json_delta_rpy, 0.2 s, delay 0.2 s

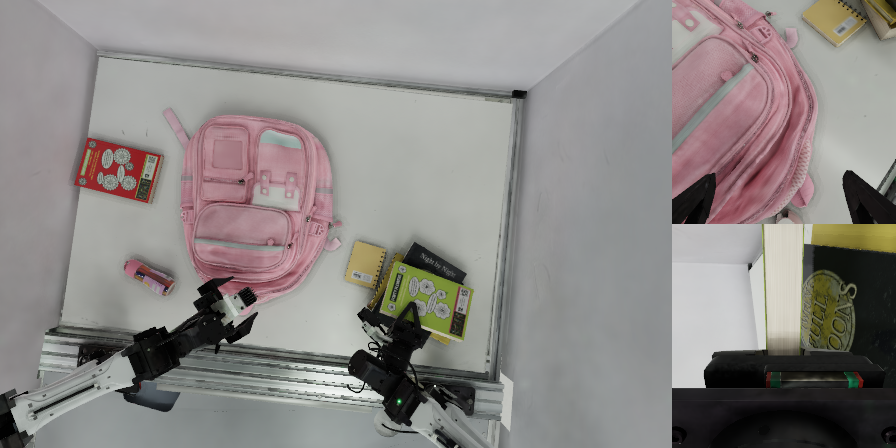R 222 -306 120, 87 -26 -41, -40 11 -91, 20. L 209 87 140, 44 -44 -78, -77 -63 -8, 96. Camera 357 -126 1174, 4 1 -100, 10 -99 -1

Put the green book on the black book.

{"right": {"rotation": {"roll": 0.2, "pitch": 0.1, "yaw": 0.1}, "grip": 0.00}}
